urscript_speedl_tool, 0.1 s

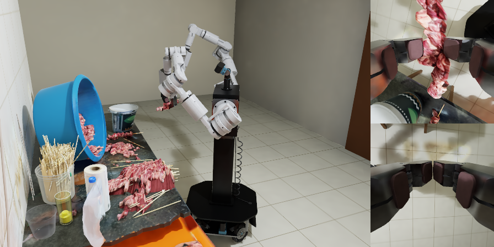R -87 602 2656, -35 94 1, -34 -14 93, 17. L -119 693 2292, -1 91 42, 62 34 -71, 21. Base. Head -5 62. Camera 1640, 0 34 94, 100 0 0

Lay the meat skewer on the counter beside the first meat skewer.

speedl(in_tool([0.000, 0.000, 0.000, 0.00, 0.00, 0.00]), a=5) # right
rq_move(212) # right
speedl(in_tool([0.000, 0.000, 0.000, 0.00, 0.00, 0.00]), a=5) # left
rq_move(203) # left
set_base([-0.001, 0.048, 0.10])
set_head([0.00, 0.00])
